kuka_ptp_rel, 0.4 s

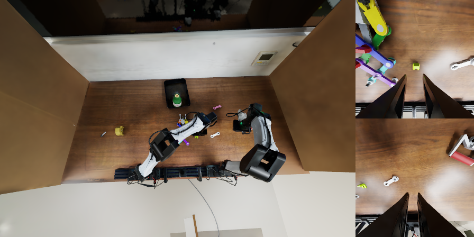R joints -25 89 63 -63 -3 -14, 250 -351 114, 4 3 -100, -16 -99 -4, 17. L joints -55 127 103 -65 0 -56, 244 -106 64, -1 0 -100, 1 -100 0, 32. Camera 28 26 910, 37 0 -93, -4 -100 -1

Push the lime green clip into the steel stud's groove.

R: PTP_REL {A1 -0.44, A2 0.29, A3 0.47, A4 -0.37, A5 0.34, A6 1.23}
R: GRIP(15.9)
L: PTP_REL {A1 -0.04, A2 -0.04, A3 0.21, A4 -0.21, A5 -0.07, A6 -0.13}
L: GRIP(32.8)
